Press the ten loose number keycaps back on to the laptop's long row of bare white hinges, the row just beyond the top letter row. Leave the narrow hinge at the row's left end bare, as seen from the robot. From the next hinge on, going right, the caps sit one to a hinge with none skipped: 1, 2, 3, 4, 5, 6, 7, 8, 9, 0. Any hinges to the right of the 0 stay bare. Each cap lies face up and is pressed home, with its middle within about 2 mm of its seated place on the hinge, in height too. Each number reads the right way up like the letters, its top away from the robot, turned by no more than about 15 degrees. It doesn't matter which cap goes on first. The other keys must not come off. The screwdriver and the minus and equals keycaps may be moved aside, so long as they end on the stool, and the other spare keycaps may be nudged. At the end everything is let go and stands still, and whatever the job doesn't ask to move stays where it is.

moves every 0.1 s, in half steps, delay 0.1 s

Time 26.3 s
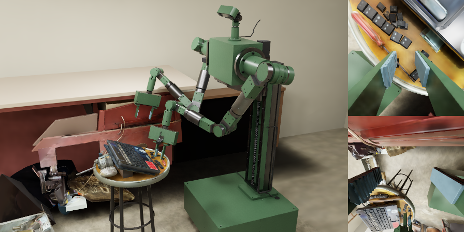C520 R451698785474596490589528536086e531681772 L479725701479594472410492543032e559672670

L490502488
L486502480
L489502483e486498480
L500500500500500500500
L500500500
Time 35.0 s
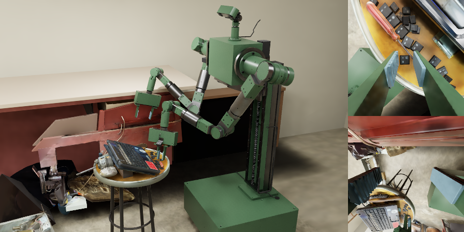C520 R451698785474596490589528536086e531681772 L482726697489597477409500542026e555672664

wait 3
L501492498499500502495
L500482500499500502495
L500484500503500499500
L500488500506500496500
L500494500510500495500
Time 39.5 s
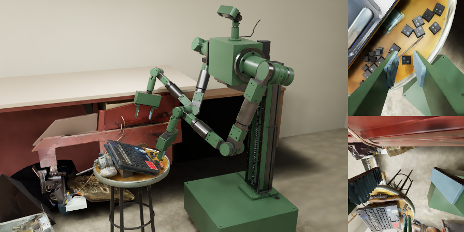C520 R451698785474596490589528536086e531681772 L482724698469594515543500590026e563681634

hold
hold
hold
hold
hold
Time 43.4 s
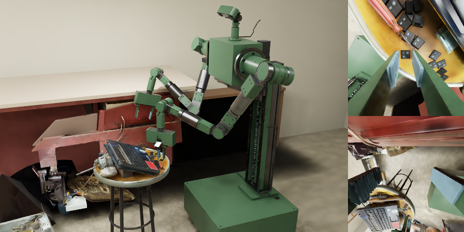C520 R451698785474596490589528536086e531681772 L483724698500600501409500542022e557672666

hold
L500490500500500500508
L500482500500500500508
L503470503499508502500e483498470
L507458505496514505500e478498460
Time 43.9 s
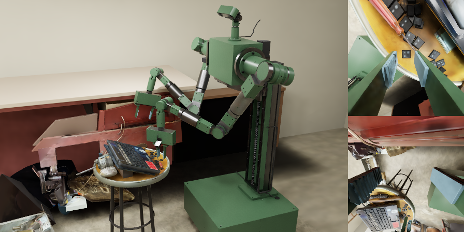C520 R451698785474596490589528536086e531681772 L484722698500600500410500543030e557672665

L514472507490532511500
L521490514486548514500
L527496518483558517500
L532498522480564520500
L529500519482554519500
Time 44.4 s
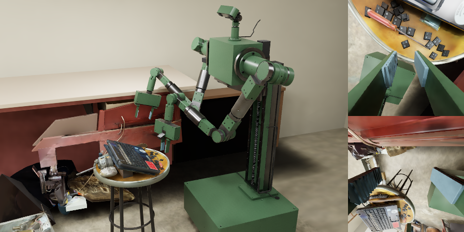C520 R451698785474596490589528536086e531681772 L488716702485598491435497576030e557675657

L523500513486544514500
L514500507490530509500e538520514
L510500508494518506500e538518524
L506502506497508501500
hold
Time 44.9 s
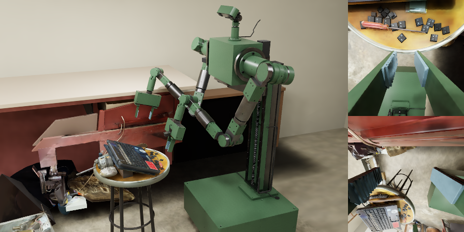C520 R451698785474596490589528536086e531681772 L493716704472595488462500592030e563679656

hold
hold
hold
L499500497500508500493
L498500493499516497493
L493500485496534492500e505504493
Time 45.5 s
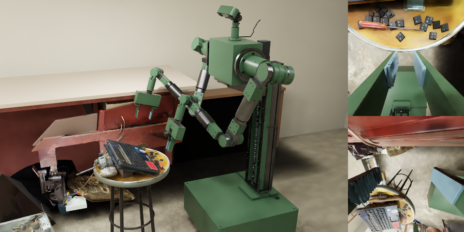C520 R451698785474596490589528536086e531681772 L493716704472595489466501594025e563680655

L486498480495552490500e500502487
L484500473494566487500
L484502469493578485500
L479498463493580485500e465484451
L479498463493582485500e470482466
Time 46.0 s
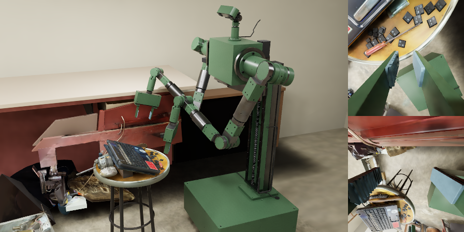C520 R451698785474596490589528536086e531681772 L489716698480598499527507596024e557677645

L481500465493582485500
L479498463493582485500
L479496465493576485500e458468474
L480496467492574487500e465472490
L486512474495554490500
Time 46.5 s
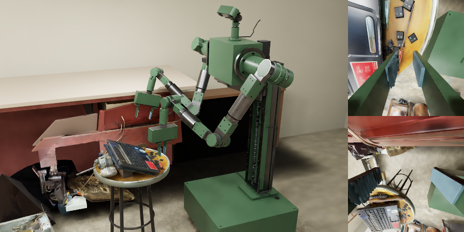C520 R451698785474596490589528536086e531681772 L484715689495600502588503547024e547670635

L488526474496534492500
L490526480497518497500e506506506
L496524488e519518518
L501514498
L500504500
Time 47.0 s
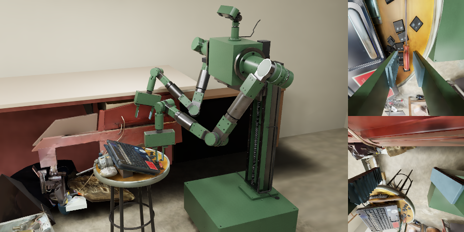C520 R451698785474596490589528536086e531681772 L482721684500600500597500525024e545669635

hold
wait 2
L501508498
L501514496
L501518496
L501520496e518514515
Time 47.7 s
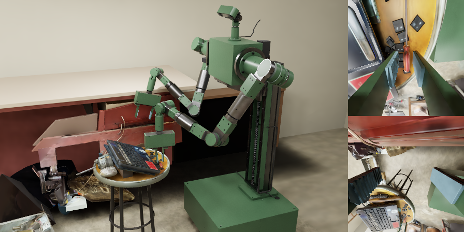C520 R451698785474596490589528536086e531681772 L481723683500600500597500525024e546670635

L501518498e518516519
L502516501
L502506501
hold
hold
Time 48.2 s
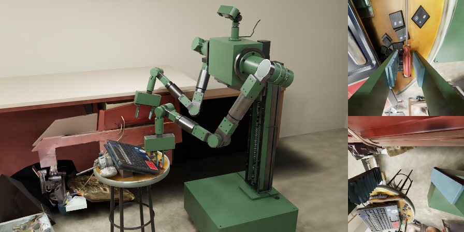C520 R451698785474596490589528536086e531681772 L482726683500600500597500525024e549672637

hold
L500500500500500500483
L500500500502500501483
L500500500500500500495
L500500500500500500495
L497500501502500501495
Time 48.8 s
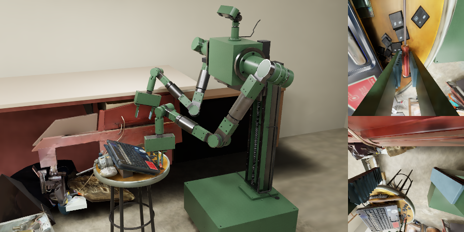C520 R451698785474596490589528536086e531681772 L482726683500600501597500525013e549672637

L500492500
L502482501
L513484511500506500490
L523492519500512500490
L520504516500510500490e517512519
L515512512500508500490e520514522
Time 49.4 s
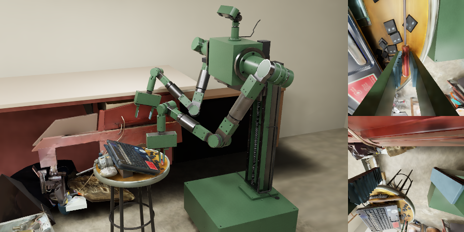C520 R451698785474596490589528536086e531681772 L484724685500600500598500520013e549672637

L509514510
L501514503
L500508500
hold
hold
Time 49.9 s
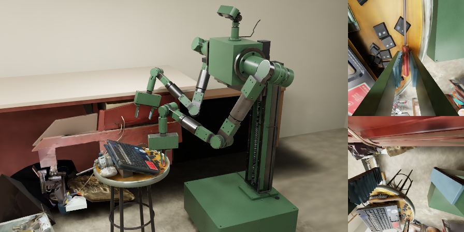C520 R451698785474596490589528536086e531681772 L486726686500600501598500517013e552674640

hold
L499500502500500500514
L499500502500500500507
hold
hold
hold
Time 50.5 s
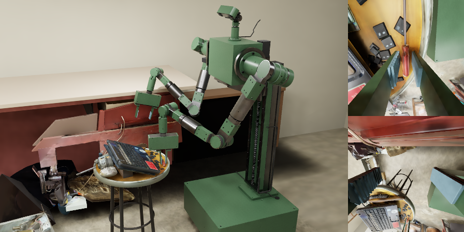C520 R451698785474596490589528536086e531681772 L486726686500600501598500517021e552674640

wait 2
L500492500
L500484500
L500482500
L500482500
L500490500
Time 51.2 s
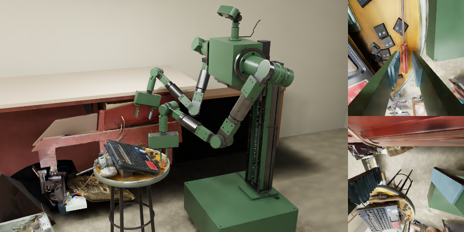C520 R451698785474596490589528536086e531681772 L487724686500600500599500517021e552674640

Le503502510
Le505502510
hold
hold
hold
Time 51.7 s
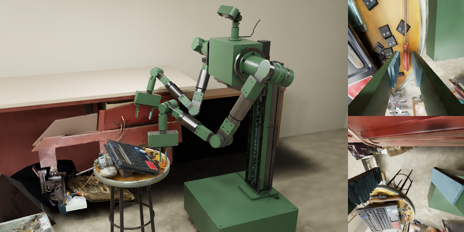C520 R451698785474596490589528536086e531681772 L486723686500600500598500517020e552674641

L500492500500496500511
L499482502500494500511
L491484512502482501500
L486490522506466502500
L481496536507448505500
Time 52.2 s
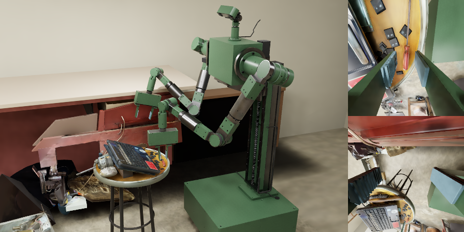C520 R451698785474596490589528536086e531681772 L485720688499600502596500528031e552673645

L475500544507436505500
L472500549509428505500
L470500553511422506500e502492541
L471500556511420506500e497490533
L468498552511422506500
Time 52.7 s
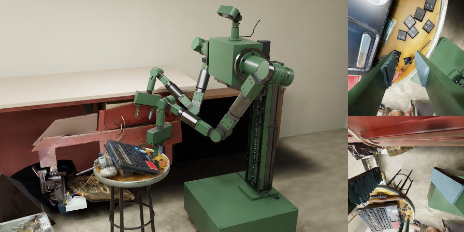C520 R451698785474596490589528536086e531681772 L478720701492599507556499583031e553673658

L472498549511428506500
L475500546509432505500
L481504536506448502500e485486507
L485506524504464501500e480488491
L490512511503482503500
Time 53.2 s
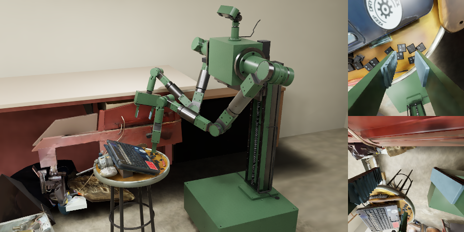C520 R451698785474596490589528536086e531681772 L471720712484598507497493600031e553669667

L497520503501496503500
L499514502e493500485
Le488496485
hold
hold
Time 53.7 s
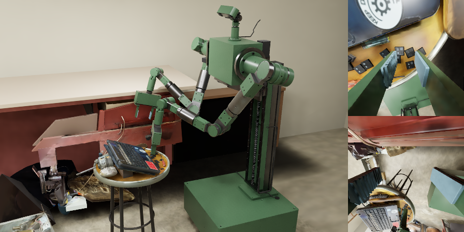C520 R451698785474596490589528536086e531681772 L470723713482598506492492599031e551669664

hold
L499508502
L496516505
L497516503
L500514500e485496482
L505508498e487498476
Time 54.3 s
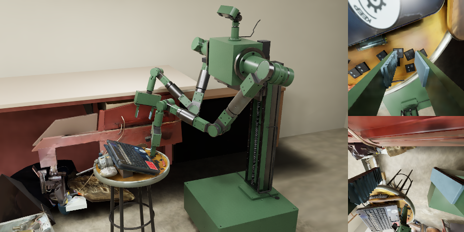C520 R451698785474596490589528536086e531681772 L470726715482598507492492599031e551669663

L507502492
L517500487
L526500486
L521502489
L513502492
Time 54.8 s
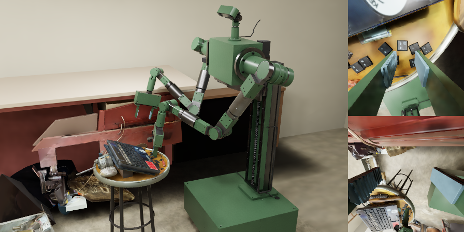C520 R451698785474596490589528536086e531681772 L473726712482598507492492599031e552671659

L506494496
L503484499
L504490489494500498500
L506500479490500498500
L503506480492500499500
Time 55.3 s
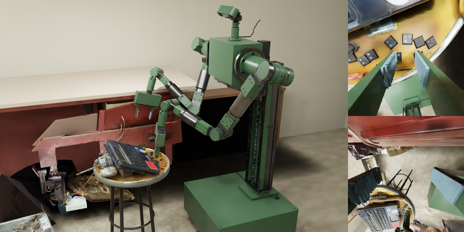C520 R451698785474596490589528536086e531681772 L476725709483598503492496600031e553672658

L504510482492500499500
L504514489
L501514498
L500508500
hold
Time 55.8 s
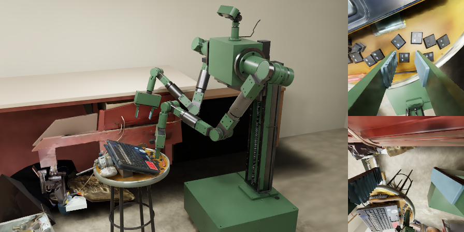C520 R451698785474596490589528536086e531681772 L476727707483599499492499600031e553672658

hold
hold
L500500500500500500477
L500500500500500500477
L500500500500500500492
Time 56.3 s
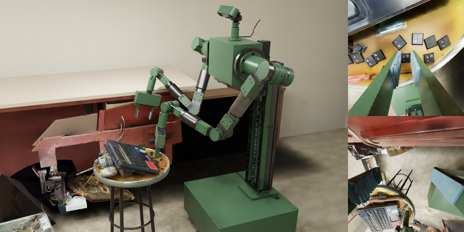C520 R451698785474596490589528536086e531681772 L476727706483598499492500600016e553672658

L500500500500500500494
L500500500500500500494
L500500500500500500494
L500490500
L500480500
L498454499
L496434499
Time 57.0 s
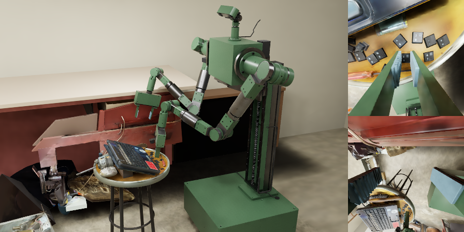C520 R451698785474596490589528536086e531681772 L477723706484599499492500600015e552671658

L478424490500494506490
L461420479498490512490
L431432462495486519490
L408446450494480528490
L399450444495478530490
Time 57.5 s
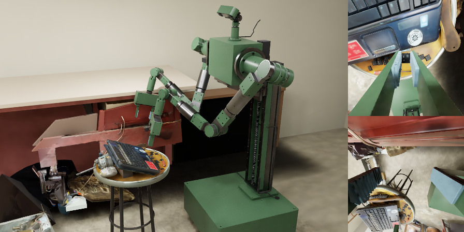C520 R451698785474596490589528536086e531681772 L465705701472596495483500599015e546667657

L396454441494478530490
L406460447494480528490
L419466454496482524490
L436490466496488518490
L449510475496492511490e481484482
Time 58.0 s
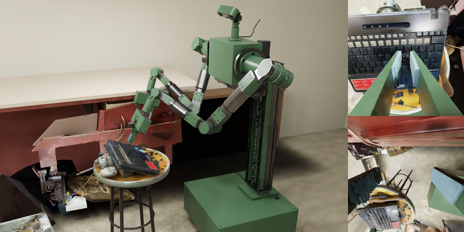C520 R451698785474596490589528536086e531681772 L440696687451586484465498594015e539661653

L469518485498496506490e486488484
L484518492
L495512496
hold
hold
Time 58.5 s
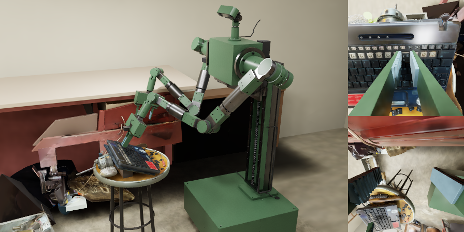C520 R451698785474596490589528536086e531681772 L435700684449584481462498593015e537660650

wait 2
L496504499
L492510499501498503490
L492512499
L496512499
L496510499
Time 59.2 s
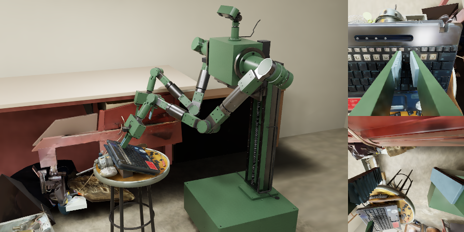C520 R451698785474596490589528536086e531681772 L433701684448583481462497592015e537660650

L496510499
L494510498
L496510499
L498504499
hold
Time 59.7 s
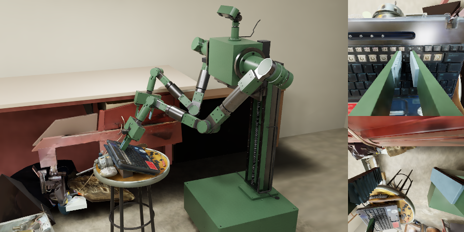C520 R451698785474596490589528536086e531681772 L432704683448583481462497592015e537660650

hold
hold
L498500499500500500517
L499498502500500500517
L504488501500500500507
L508480503
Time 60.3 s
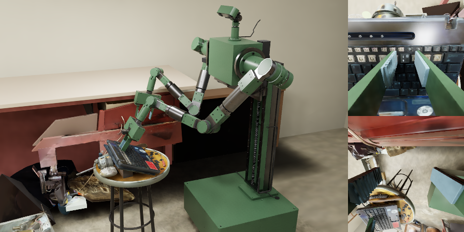C520 R451698785474596490589528536086e531681772 L432704683448583481462497592031e537660650

L523472513501500498500
L536466524501502496500
L550486544506504494500
L564510559508506490500
L581524576510508489500
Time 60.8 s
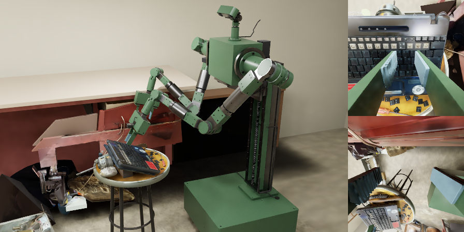C520 R451698785474596490589528536086e531681772 L441698690450585484463496593031e540662653

L591528588511510487500
L595532590512510485500
L593530589514510486500
L577542575511508487500
L562554559508506490500
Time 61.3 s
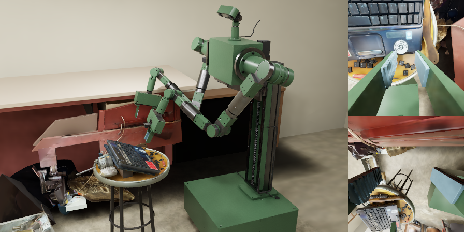C520 R451698785474596490589528536086e531681772 L465706712460592498470489595031e550669661

L536564534505504493500
L517572517e535518515
L506552506e529514515
L503532503
L498514499
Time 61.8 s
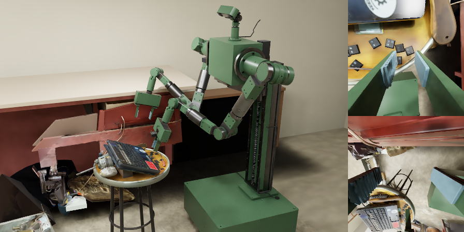C520 R451698785474596490589528536086e531681772 L472722720464593502472487595031e559674665

L500504500
hold
hold
L499504502
L501510504
L501514504
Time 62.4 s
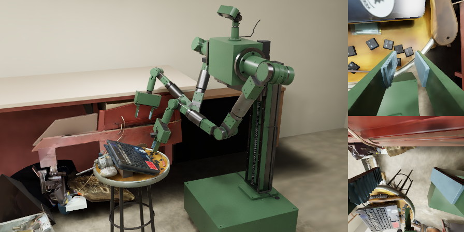C520 R451698785474596490589528536086e531681772 L472723720464593502472488595031e559674665

L501514504
L501512504
L499510502e511504510
L499504496e512504509
L501502492
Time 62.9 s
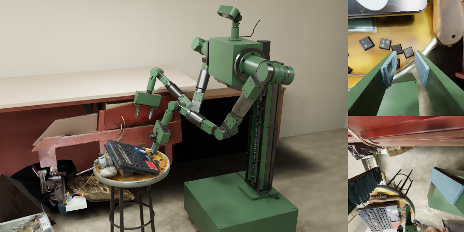C520 R451698785474596490589528536086e531681772 L471725720464593502472487595031e560675666

L499502485
L499500478
L500500483
L500502487
L500492494
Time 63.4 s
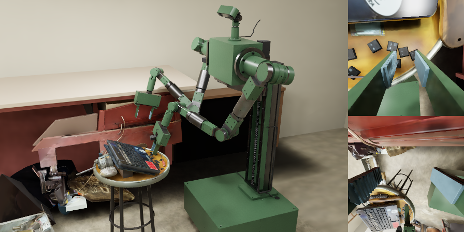C520 R451698785474596490589528536086e531681772 L471725717463593502472487595031e561676665

L501484498
L505490493494502498500
L510500484487502495500
L510506484484500496500
L509512486484500496500
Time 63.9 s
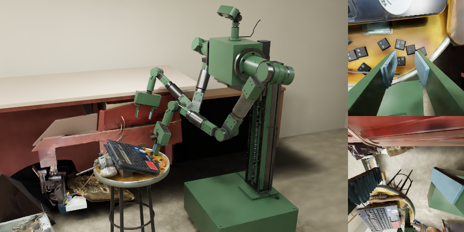C520 R451698785474596490589528536086e531681772 L473725714466594496472494596031e560675665

L505514493492500497500
L501512498e510502512
L500508500e511502510
L502504501
hold
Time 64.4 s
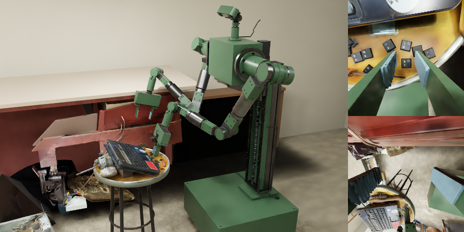C520 R451698785474596490589528536086e531681772 L473727712467594491472500596031e560675667

hold
L501500503500500500477
L501500503500500500477
L502500505501500498491
L506504502501500498494
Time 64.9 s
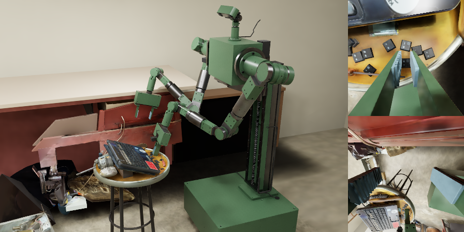C520 R451698785474596490589528536086e531681772 L473726712467594491472500596015e560674667

L502498501500500500494
L500500500500500500494
L500490500
L502478501
L498450499
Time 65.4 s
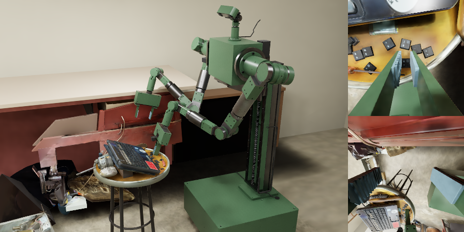C520 R451698785474596490589528536086e531681772 L474725712467594491472500596015e560674667

L495428496
L478420479497498508490
L461420460495496513490
L437438434494496521490
L418452415492494527490
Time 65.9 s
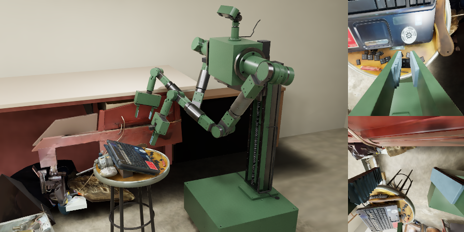C520 R451698785474596490589528536086e531681772 L466705704459590488470499595015e555672664

L411456406492492527490
L409458403492492529490
L419462411490492526490
L429466421492492523490
L440486442496494518490
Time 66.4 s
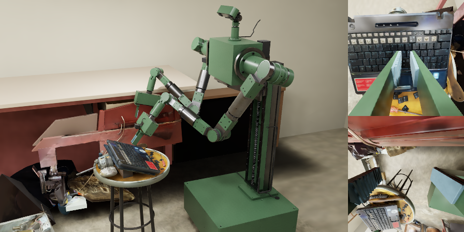C520 R451698785474596490589528536086e531681772 L445696682441578479464498593015e550671651

L452508457496496511490
L471518475
L484522490
L492512497
hold
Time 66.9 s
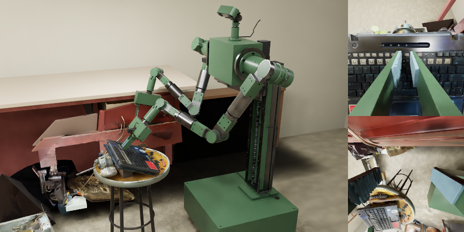C520 R451698785474596490589528536086e531681772 L436698674436573475461497592015e547670646

hold
hold
L500506500
L498514499
L496514499
L494512498
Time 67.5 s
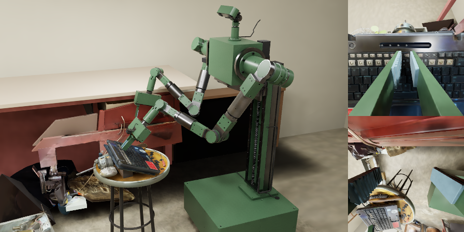C520 R451698785474596490589528536086e531681772 L435699674436572475462497592015e547670646

L494510498
L496510499
L496510499
L496510499
L498506499
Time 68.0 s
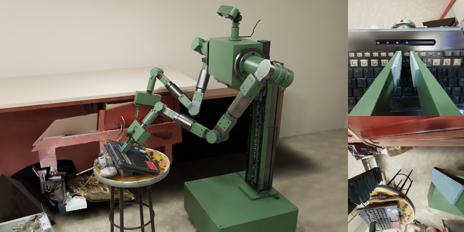C520 R451698785474596490589528536086e531681772 L434703674436573475462497592015e548670646

hold
hold
hold
L500498500500502500517
L500498500500502500517
L504490501500500500507
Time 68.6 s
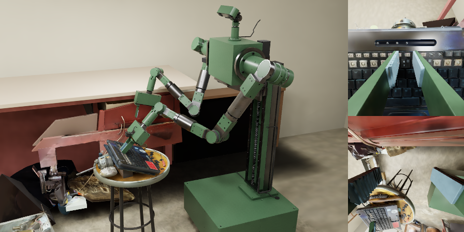C520 R451698785474596490589528536086e531681772 L434703674436572476462497592027e548670646

L509480503
L521470514501502498500
L531466526501504496500
L541488547504512489500
L549512565507516481500
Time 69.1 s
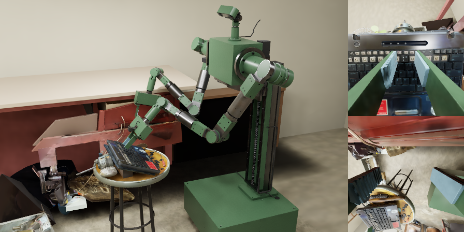C520 R451698785474596490589528536086e531681772 L440697679438575479465498594031e548671648

L561524584509520476500
L573530599510524474500
L576532602512524472500
L576532602513524471500
L561544584509520476500
